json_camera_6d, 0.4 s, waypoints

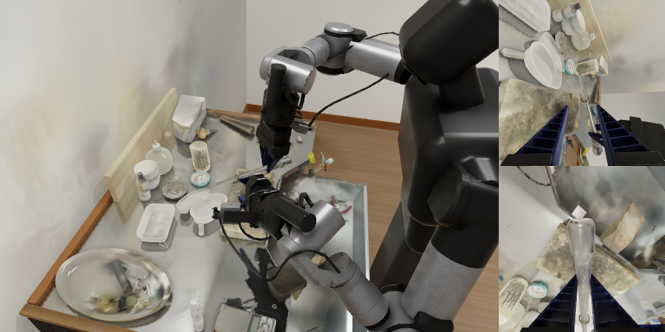R 51 5 984, -7 76 64, 47 59 -65, 19. L -22 59 881, -52 -24 82, 3 -96 -27, 46. Camera 777, 1 -74 -68
{"right": {"position": [0.051, 0.005, 0.984], "rotation": [0.880, -0.256, 0.400, 0.469, 0.594, -0.653], "gripper": 0.019}, "left": {"position": [-0.022, 0.059, 0.881], "rotation": [-0.854, 0.113, -0.509, 0.032, -0.963, -0.268], "gripper": 0.046}}

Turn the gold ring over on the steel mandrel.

{"right": {"position": [0.048, 0.002, 0.981], "rotation": [0.882, -0.249, 0.400, 0.465, 0.597, -0.654], "gripper": 0.000}, "left": {"position": [-0.014, 0.038, 0.916], "rotation": [-0.882, 0.261, -0.393, -0.097, -0.916, -0.390], "gripper": 0.045}}
